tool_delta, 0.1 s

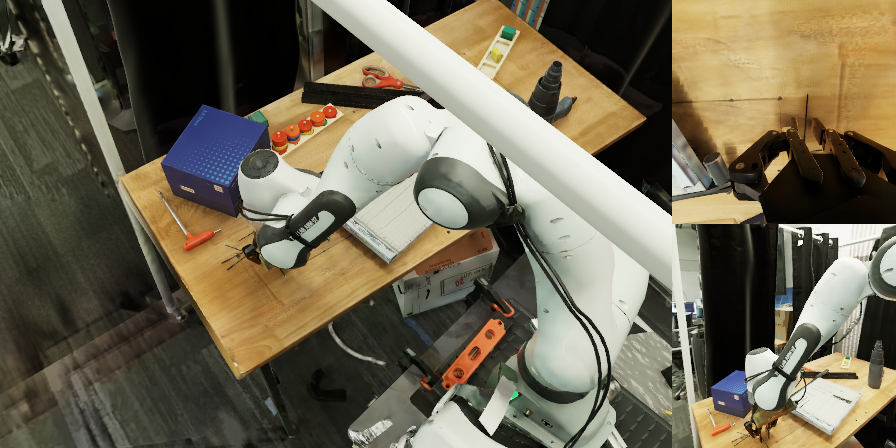R -141 1219 688, 1 100 0, -85 1 -52, 22. Camera 1234, -1 84 54, 100 1 0

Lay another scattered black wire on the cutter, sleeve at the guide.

R496504511500499500501
